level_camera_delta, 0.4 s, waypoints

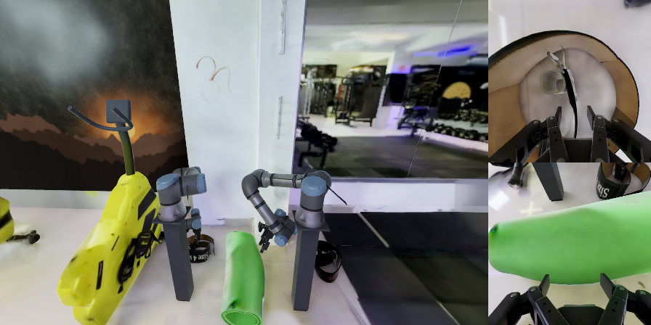R 104 1021 1047, -46 87 -16, 0 18 98, 88. L -428 1215 1332, 1 100 -6, -2 6 100, 50. Camera 1289, 0 33 94, 100 1 0

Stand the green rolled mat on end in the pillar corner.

R495525506500500500500 L548399452500500501461
